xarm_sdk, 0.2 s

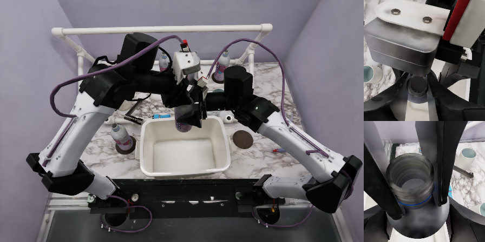R 225 21 334, 9 98 -19, 100 -9 0, 64. L 226 0 405, 21 -86 -47, -97 -24 0, 26. Camera -112 25 855, 49 -1 -87, -2 -100 0
right.set_servo_cartesian([225.0, 21.0, 333.5, 179.8, -78.8, 85.2])
right.set_gripper_position(585)
left.set_servo_cartesian([225.9, 0.0, 404.6, -180.0, -61.8, -76.4])
left.set_gripper_position(241)

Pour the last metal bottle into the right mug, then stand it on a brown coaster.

right.set_gripper_position(524)
left.set_servo_cartesian([225.8, 0.0, 404.6, -180.0, -61.8, -76.4])
left.set_gripper_position(175)
